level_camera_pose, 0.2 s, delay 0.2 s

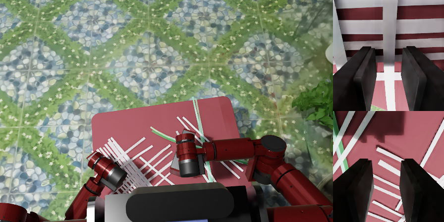R 49 1130 259, 0 100 1, -33 0 -94, 23. L -241 1231 213, -2 100 -1, 67 0 -74, 22. Camera 1246, -1 93 38, 100 1 0
R512782315500600501467500406023 L440808303498600499567500426022

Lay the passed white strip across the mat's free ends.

R512782315500600501466500406022 L440805303498600499567500426022
